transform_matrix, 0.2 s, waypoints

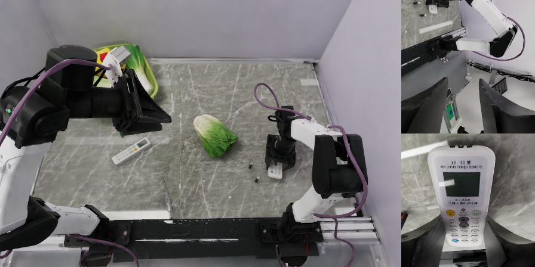R 232 -292 20, 5 -1 -100, -21 -98 0, 49. L 137 77 471, 33 -81 -49, -8 -54 84, 43. Camera -186 11 961, 51 -3 -86, -2 -100 3
right matrix: 0.976 -0.214 0.048 0.232 -0.214 -0.977 -0.011 -0.292 0.050 0.001 -0.999 0.020; gripper: 0.049
left matrix: 0.941 -0.079 0.328 0.137 0.236 -0.541 -0.807 0.077 0.241 0.837 -0.491 0.471; gripper: 0.043

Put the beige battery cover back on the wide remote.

right matrix: 0.979 -0.205 0.022 0.226 -0.205 -0.979 -0.010 -0.292 0.024 0.005 -1.000 0.015; gripper: 0.006
